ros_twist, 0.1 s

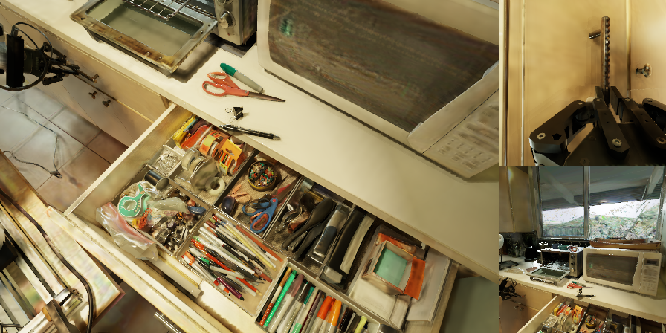R 467 354 102, 72 -29 -62, -67 -8 -74, 17. Camera 312 -543 757, 34 29 -89, 64 -77 0

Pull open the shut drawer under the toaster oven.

twist: {linear: {x: -0.017, y: -0.003, z: -0.002}, angular: {x: 0.00, y: 0.00, z: 0.05}}
gripper: {position: 0.000}
